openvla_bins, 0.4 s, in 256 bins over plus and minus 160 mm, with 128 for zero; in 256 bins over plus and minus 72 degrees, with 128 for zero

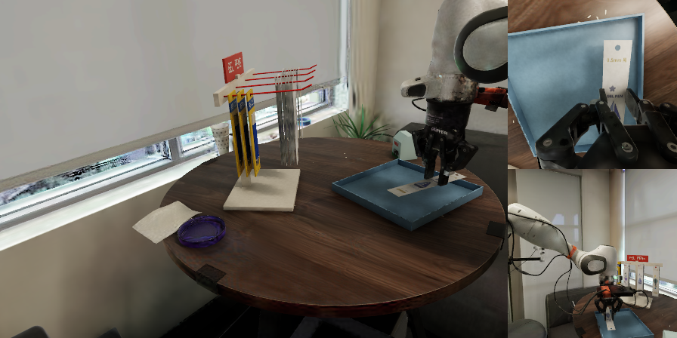R 383 16 707, 6 91 41, 37 36 -86, 32. Camera 386, -9 -91 -39

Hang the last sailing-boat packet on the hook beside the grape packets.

128 129 128 133 180 151 0
